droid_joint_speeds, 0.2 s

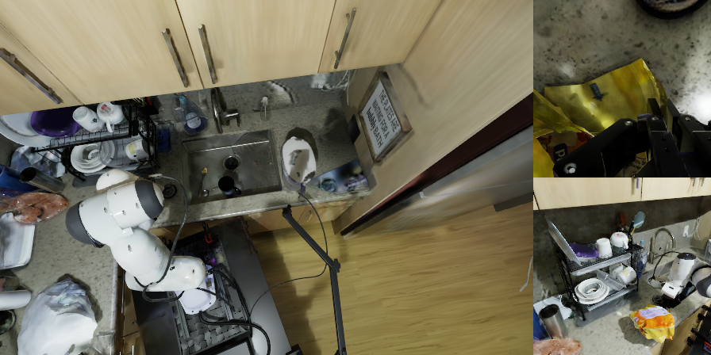R joints -22 12 25 -161 -35 177 -98, 373 89 202, 10 7 -99, -70 -70 -12, 9. Camera -156 -297 1464, 34 -15 -93, -40 -92 0

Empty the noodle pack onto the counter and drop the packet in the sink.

[0.00, 0.00, 0.00, 0.00, -0.01, 0.00, 0.00, 1.00]
